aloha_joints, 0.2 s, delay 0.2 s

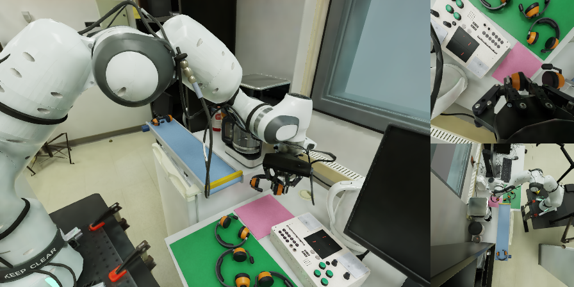R joints -24 45 6 -86 -5 130 -38, 665 -232 175, -2 1 -100, -39 92 2, 35. Camera 106 -503 697, 59 64 -50, 73 -68 -1
[-0.415, 0.794, 0.097, -1.503, -0.093, 2.270, -0.656, 0.40]

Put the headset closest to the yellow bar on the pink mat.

[-0.393, 1.006, 0.083, -1.407, -0.111, 2.401, -0.635, 0.00]
